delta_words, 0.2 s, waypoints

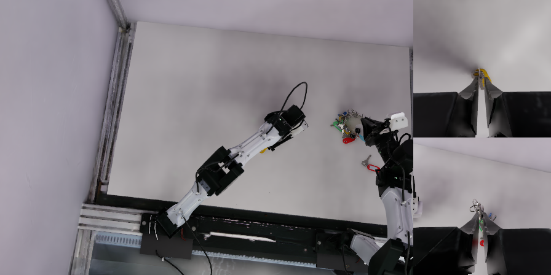R 516 1163 335, -25 22 94, 97 1 25, 2. L 225 1341 301, 17 98 8, 48 -2 -88, 6. Camera 1369, 0 97 23, 100 0 0

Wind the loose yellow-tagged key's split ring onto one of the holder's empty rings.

R right 0 close 2 L right 7 up 5 away 9 tipaway 7 tipright 11 close 1
